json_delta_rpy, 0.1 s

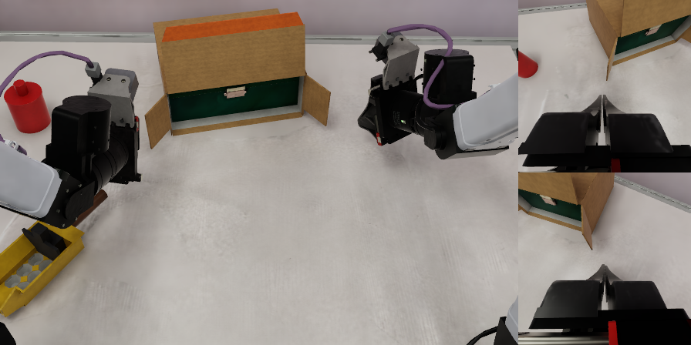R 458 -176 59, 74 52 -42, 57 -82 -1, 0. L 376 191 60, 90 -15 -41, -16 -99 0, 0. Camera -246 -5 699, 67 0 -74, 1 -100 1

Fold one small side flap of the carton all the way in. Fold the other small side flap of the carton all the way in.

{"right": {"position": {"x": 1.2, "y": 1.8, "z": -3.1}, "rotation": {"roll": -0.2, "pitch": 1.0, "yaw": -0.4}}, "left": {"position": {"x": 4.2, "y": -1.5, "z": 0.8}, "rotation": {"roll": 0.2, "pitch": 0.1, "yaw": -0.8}}}
